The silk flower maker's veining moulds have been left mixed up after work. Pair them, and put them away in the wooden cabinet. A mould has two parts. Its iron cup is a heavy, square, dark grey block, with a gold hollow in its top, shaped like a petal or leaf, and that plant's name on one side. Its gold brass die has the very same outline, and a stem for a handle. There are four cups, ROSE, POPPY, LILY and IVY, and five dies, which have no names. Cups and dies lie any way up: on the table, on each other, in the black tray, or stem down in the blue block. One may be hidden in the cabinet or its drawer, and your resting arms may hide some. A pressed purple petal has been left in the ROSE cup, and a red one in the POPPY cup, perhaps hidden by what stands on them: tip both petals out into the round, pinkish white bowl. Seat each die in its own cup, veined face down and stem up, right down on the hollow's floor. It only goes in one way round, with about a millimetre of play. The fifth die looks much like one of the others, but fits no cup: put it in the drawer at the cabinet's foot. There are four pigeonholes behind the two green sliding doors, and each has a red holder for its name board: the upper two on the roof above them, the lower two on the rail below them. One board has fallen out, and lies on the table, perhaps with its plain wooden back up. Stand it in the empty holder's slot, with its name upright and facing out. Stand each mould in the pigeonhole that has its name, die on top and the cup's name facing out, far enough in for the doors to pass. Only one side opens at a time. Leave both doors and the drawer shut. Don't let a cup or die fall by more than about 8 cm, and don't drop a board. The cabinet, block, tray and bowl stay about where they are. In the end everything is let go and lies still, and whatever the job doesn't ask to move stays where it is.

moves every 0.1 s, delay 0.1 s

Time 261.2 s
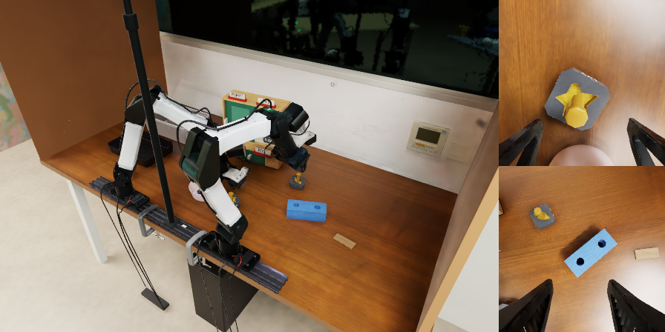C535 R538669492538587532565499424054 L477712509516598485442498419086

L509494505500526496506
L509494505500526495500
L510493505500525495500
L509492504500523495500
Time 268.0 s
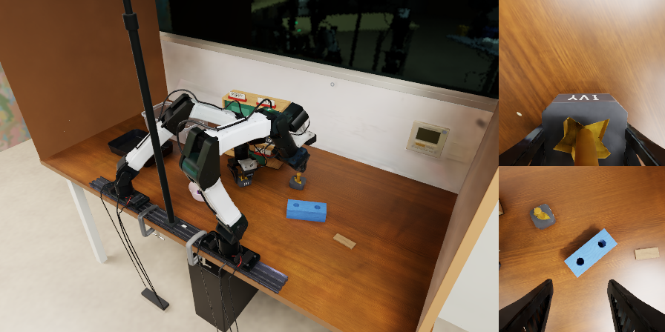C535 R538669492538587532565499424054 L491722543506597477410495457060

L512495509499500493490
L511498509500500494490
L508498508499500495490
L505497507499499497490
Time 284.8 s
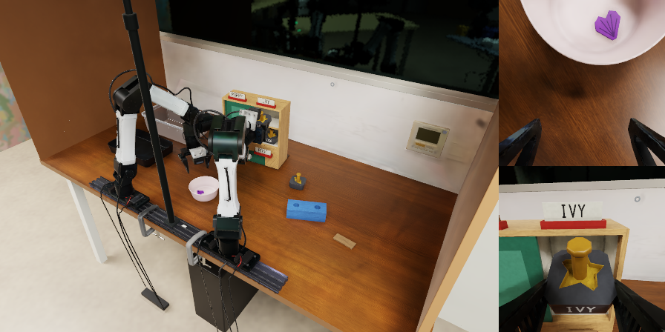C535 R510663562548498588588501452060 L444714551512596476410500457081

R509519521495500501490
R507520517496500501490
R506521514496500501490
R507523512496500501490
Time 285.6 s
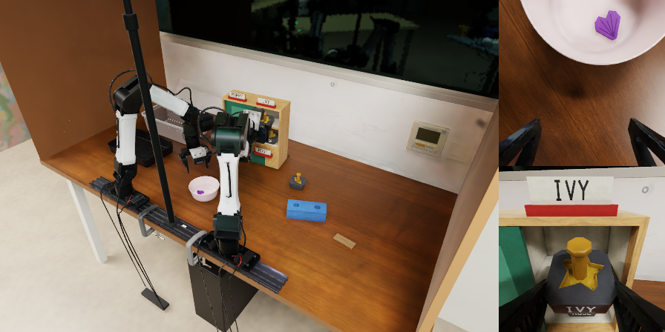C535 R513668568548500588588500452060 L444714551512596476410500457081

R504518509497500501490
R505516507
R505514506
R505513506
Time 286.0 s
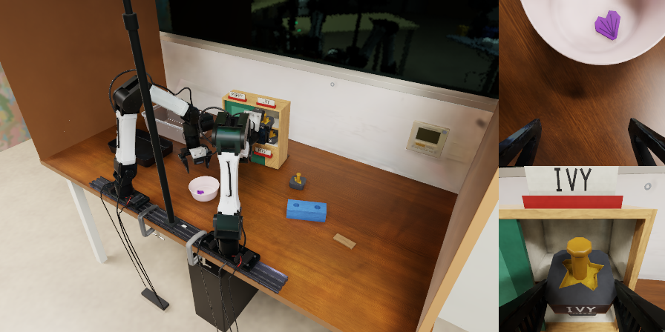C535 R513669569548500588588500452060 L444714551512596476410500457081

R504514506
R504514506
R503513504
R502508502
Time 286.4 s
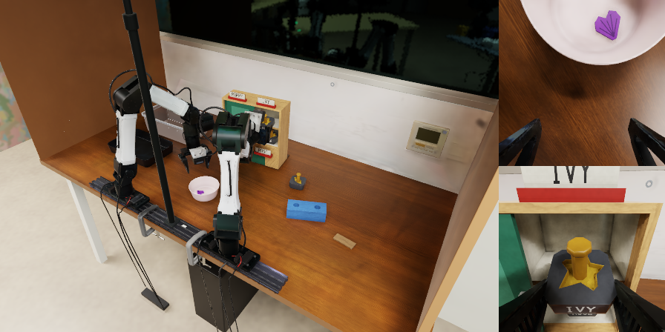C535 R514671570548502588588500452060 L444714551512596476410500457081

R501503501
hold
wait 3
R502499503499500501490
R503498506497500502490
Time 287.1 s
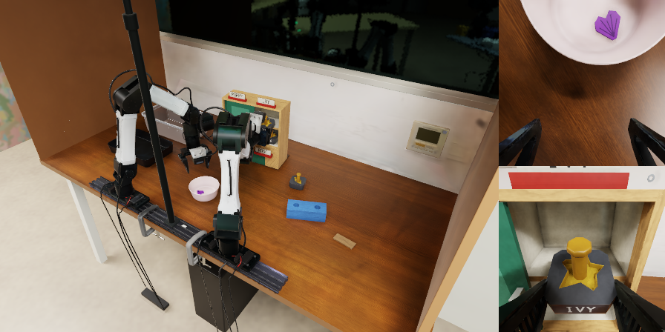C535 R514672570548503588588500452060 L444714551512596476410500457081

R505497509496500502490
R505497508495500502490
R505497508495500502490
R505497507495500503490
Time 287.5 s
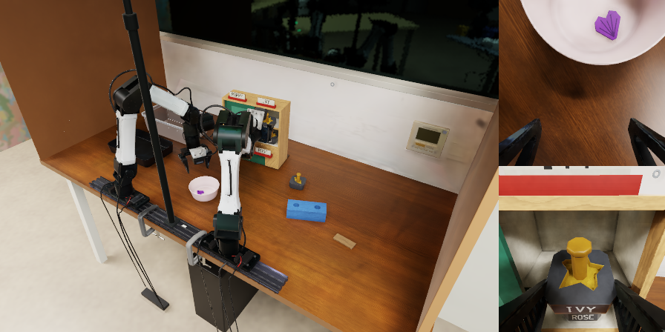C535 R516671574548507588588500452060 L444714551512596476410500457081

R506497507495500503490
R506497507495500503490
R504498504496500502490
R504498504497500502490
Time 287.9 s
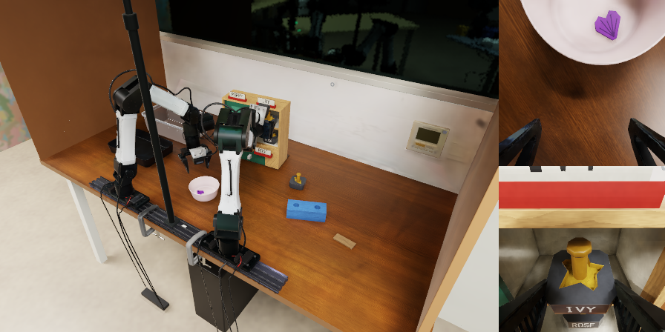C535 R518671577547514587588500453060 L444714551512596476410500457081

R503498505497500502490
R504498506497500502490
R503498504
R503498505
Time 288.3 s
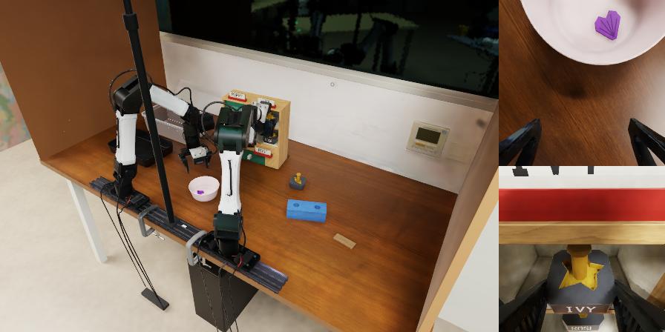C535 R519670579546518587588500453060 L444714551512596476410500457081

R504498506499501500490
R504498506
R503498503
R502498501
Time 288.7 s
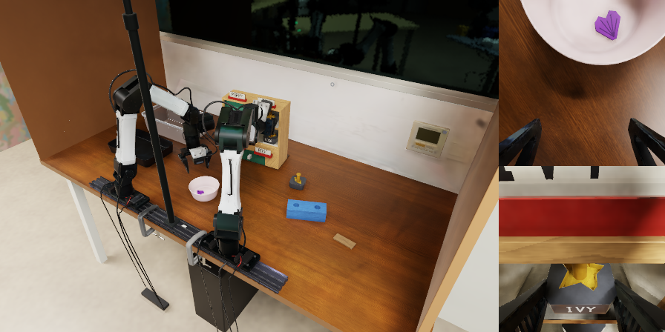C535 R519670581546519587588500453060 L444714551512596476410500457081

R501498500
R501498500
R501498500
R501498500
R501498500
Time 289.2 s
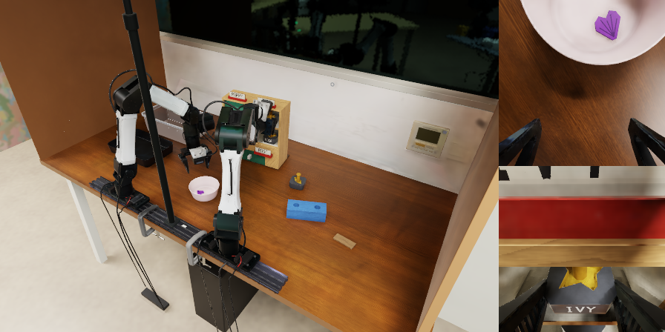C535 R520670581546519586588500453060 L444714551512596476410500457081

hold
hold
hold
hold
R501499499499500500514
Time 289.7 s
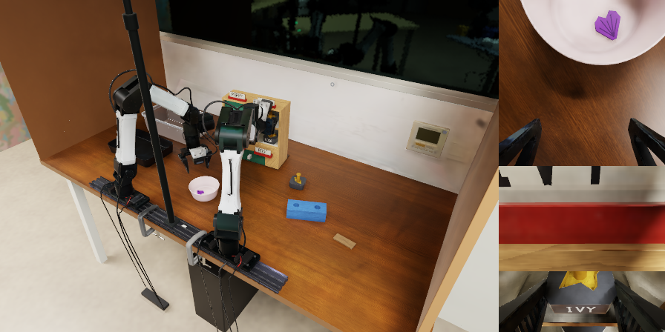C535 R520670581546519587588500453060 L444714551512596476410500457081

R501499500499500500509
R497498494500500500508
R491522483493500501500
R488526477493500502500
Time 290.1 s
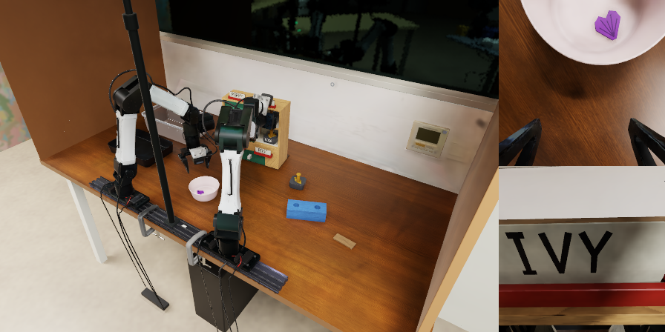C535 R520663582547513587588502452070 L444714551512596476410500457081

R485526474493500502500
R481529468492499502500
R476531464491499502500
R471537463491498502491
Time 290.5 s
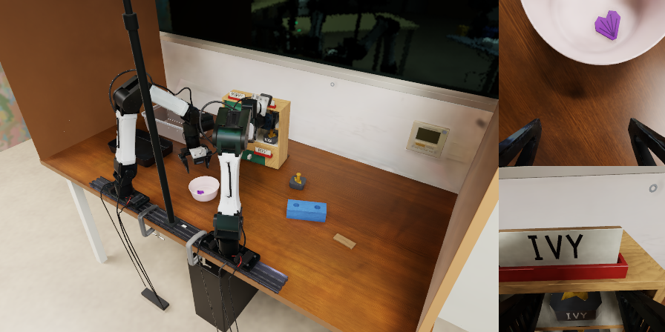C535 R519659576549510587587502451070 L444714551512596476410500457081

R469543465490498502491
R465556477489498502476
R464561487489499501480
R473561492487499501491
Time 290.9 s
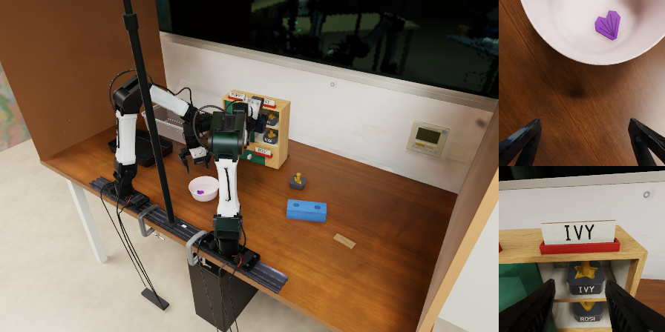C535 R510658568548506588588505452046 L444714551512596476410500457081

R478567495485500501489
R480572497485500500489
R482571496484499500495
R483571495483499500500
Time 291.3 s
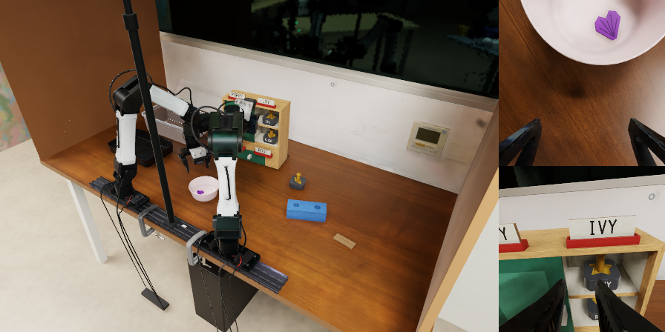C535 R504659570548502588587506452031 L444714551512596476410500457081

R485566495484499500500
R485564494484498500500
R486564495484498500500
R487561496485498500500
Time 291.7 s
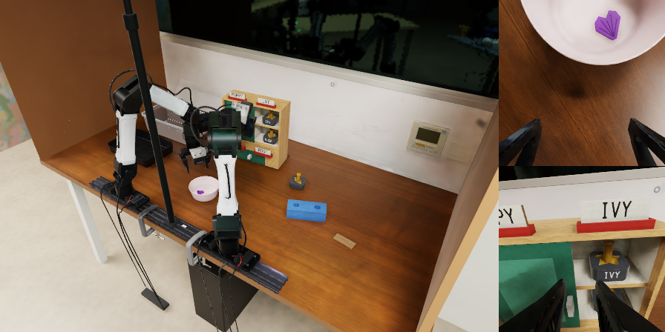C535 R501662571549503587587506451031 L444714551512596476410500457081

R486563497485498500500
R486562497485498499500
R487559497485498499500
R487558497486498499500
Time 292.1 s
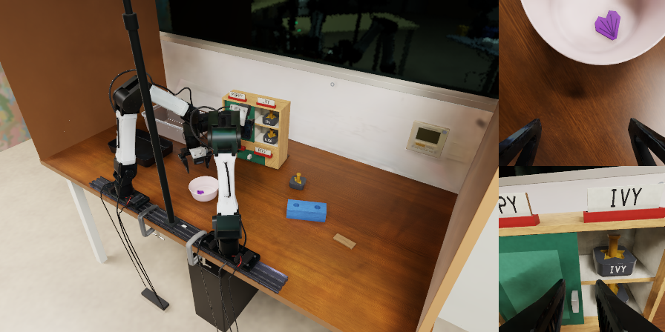C535 R499666572549503587587505451031 L444714551512596476410500457081

R488554496486498499500
R490552496486497499500
R491549495486497499500
R491549495486497499500
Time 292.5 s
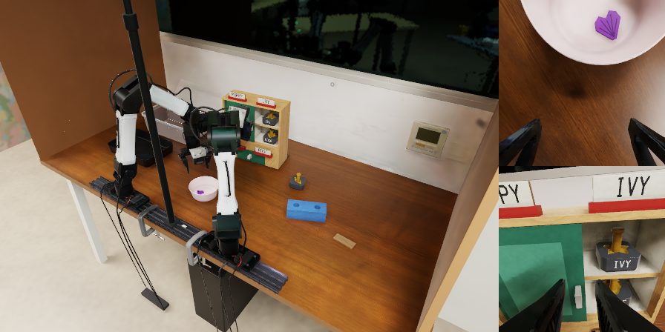C535 R498667572549503587587505451031 L444714551512596476410500457081

R491549495486497499500
R491549495486497499500
R493543494487498499500
R495530494491498500500
R497515496496499500500
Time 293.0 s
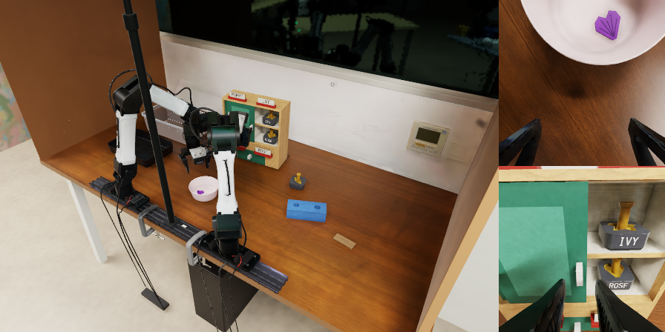C535 R497677572548511587588500452031 L444714551512596476410500457081

R498506498
R498504499
R499502500
hold
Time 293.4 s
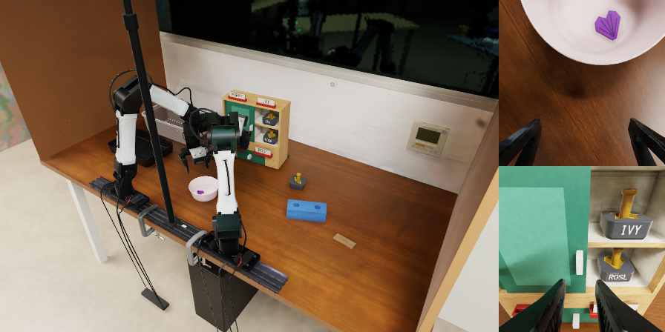C535 R496679571548513587588499452031 L444714551512596476410500457081

hold
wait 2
R506500509
R511499518
R514496525
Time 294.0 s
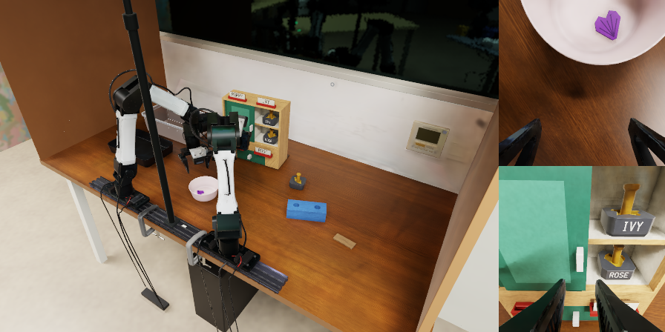C535 R496681571547515587588498453031 L444714551512596476410500457081

R517487528503500500500
R515483520504501500486
R510485512503501500486
R508486508503501500494
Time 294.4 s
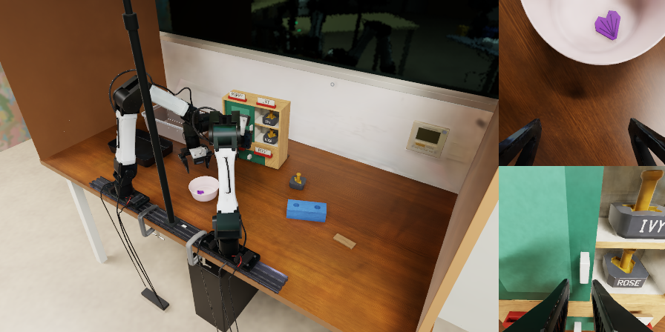C535 R498683577546516587589498454017 L444714551512596476410500457081

R508486507503501500500
R508486507504501500500
R508486507504502500500
R518488499503501499500
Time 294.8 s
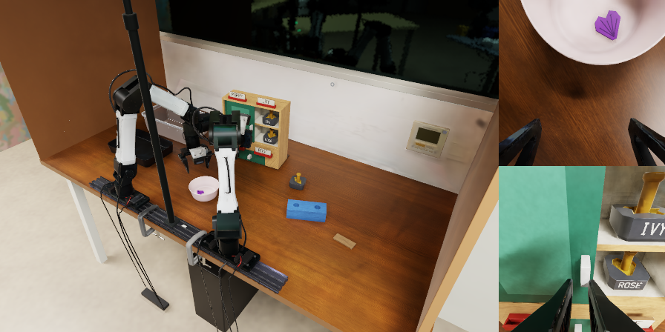C535 R499682578546516588589499454017 L444714551512596476410500457081

R527493491
R536496483
R539498476
R532497478
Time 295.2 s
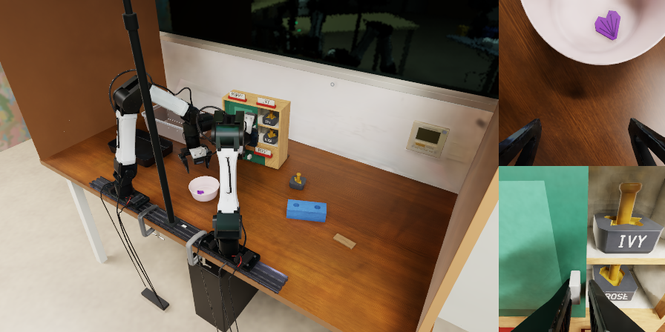C535 R506680577545514588589501454017 L444714551512596476410500457081

R531497479
R528497480
R529497480
R523497483
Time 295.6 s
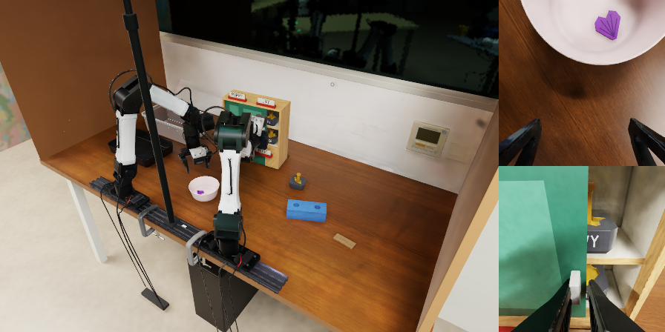C535 R515680572545514588589501455017 L444714551512596476410500457081

R519497485
R518497485
R518497485499503498500
R516497486499503498500
